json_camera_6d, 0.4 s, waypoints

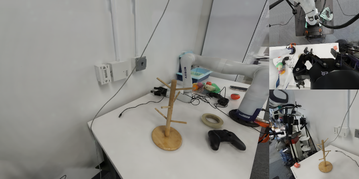R 347 -44 188, 32 91 28, -79 42 -46, 80. Camera 525, -3 -90 -44
{"arm": {"position": [0.347, -0.044, 0.188], "rotation": [0.531, 0.078, -0.844, -0.786, 0.417, -0.456], "gripper": 0.080}}

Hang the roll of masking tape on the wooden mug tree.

{"arm": {"position": [0.356, -0.035, 0.250], "rotation": [0.553, 0.079, -0.829, -0.771, 0.425, -0.474], "gripper": 0.080}}
